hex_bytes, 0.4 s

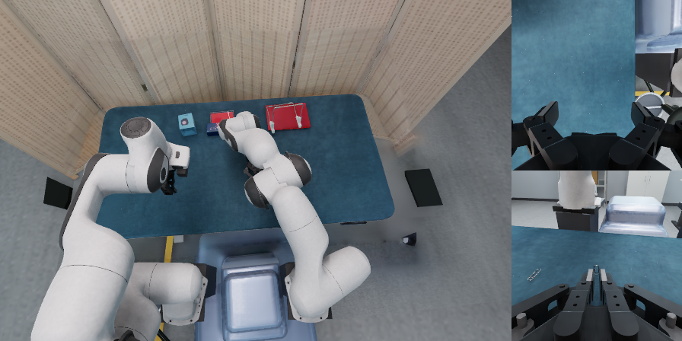R 37 1117 416, 24 36 -90, -97 0 -26, 7. L -268 837 325, 1 100 -1, -1 -1 -100, 85. Camera 1149, 1 92 39, 100 -2 0

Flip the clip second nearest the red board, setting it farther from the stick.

7DD804814800800800E70800800800800800800000
